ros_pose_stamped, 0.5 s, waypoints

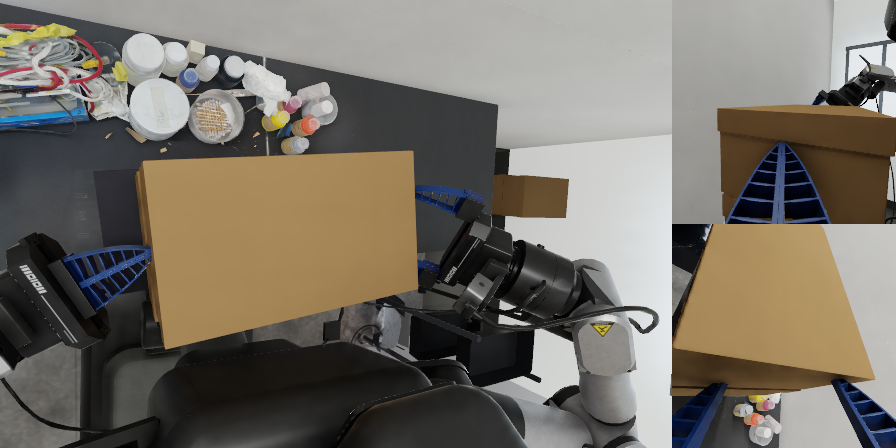R 264 -154 426, 34 79 -52, 79 7 61, 102. L 231 168 430, 46 -82 35, -88 -47 4, 0. Camera 299 199 885, -7 -49 -87, 4 -87 49
right_pose: {position: {x: 0.2642, y: -0.1542, z: 0.4260}, orientation: {x: -0.483, y: -0.725, z: -0.482, w: 0.090}}
right_gripper: {position: 0.1022}
left_pose: {position: {x: 0.2306, y: 0.1676, z: 0.4299}, orientation: {x: 0.497, y: -0.279, z: 0.700, w: 0.430}}
left_gripper: {position: 0.0000}

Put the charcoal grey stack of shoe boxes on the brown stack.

right_pose: {position: {x: 0.2616, y: -0.1073, z: 0.4201}, orientation: {x: -0.450, y: -0.725, z: -0.504, w: 0.134}}
left_pose: {position: {x: 0.2203, y: 0.1974, z: 0.4239}, orientation: {x: 0.506, y: -0.244, z: 0.730, w: 0.389}}
